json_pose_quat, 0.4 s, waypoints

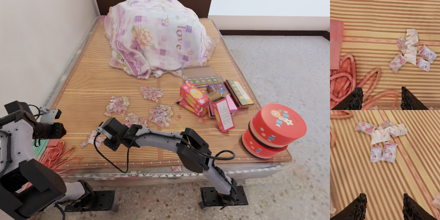R 255 249 108, 30 64 -71, 91 -42 0, 39. L 259 458 182, 42 1 -91, 3 -100 0, 39. Camera -102 -9 801, 62 -4 -78, -3 -100 2
{"right": {"position": [0.255, 0.249, 0.108], "rotation": [0.204, -0.778, -0.500, -0.321], "gripper": 0.039}, "left": {"position": [0.259, 0.458, 0.182], "rotation": [0.001, -0.977, -0.016, -0.214], "gripper": 0.039}}

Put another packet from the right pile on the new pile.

{"right": {"position": [0.248, 0.232, 0.126], "rotation": [0.198, -0.781, -0.502, -0.313]}}
